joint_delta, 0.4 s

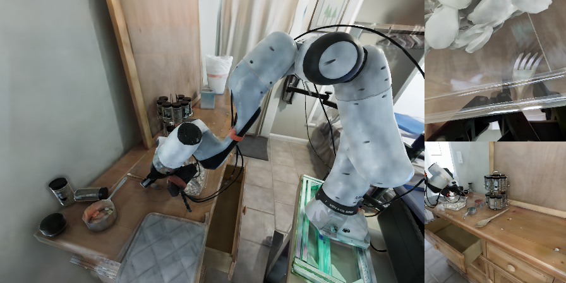R joints 10 32 12 -111 -75 164 86, 655 280 304, 56 2 -83, -4 100 -1, 33. Camera 238 599 817, 37 -75 -55, -88 -47 6

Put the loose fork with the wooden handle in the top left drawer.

R502502497501501506502468
